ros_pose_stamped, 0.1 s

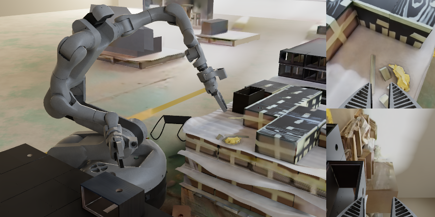R 337 -476 122, 54 -84 3, -2 3 100, 43. L 634 167 170, 50 7 -87, 13 -99 0, 28. Camera 970 -1732 861, -32 88 -34, 94 34 0
right_pose: {position: {x: 0.3367, y: -0.4764, z: 0.1222}, orientation: {x: 0.668, y: 0.194, z: 0.201, w: 0.690}}
right_gripper: {position: 0.0427}
left_pose: {position: {x: 0.6336, y: 0.1671, z: 0.1697}, orientation: {x: -0.964, y: -0.065, z: -0.258, w: 0.016}}
left_gripper: {position: 0.0281}

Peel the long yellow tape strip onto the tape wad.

right_pose: {position: {x: 0.3361, y: -0.4757, z: 0.1190}, orientation: {x: 0.670, y: 0.195, z: 0.201, w: 0.687}}
right_gripper: {position: 0.0437}
left_pose: {position: {x: 0.6336, y: 0.1670, z: 0.1698}, orientation: {x: -0.964, y: -0.065, z: -0.258, w: 0.016}}
left_gripper: {position: 0.0302}
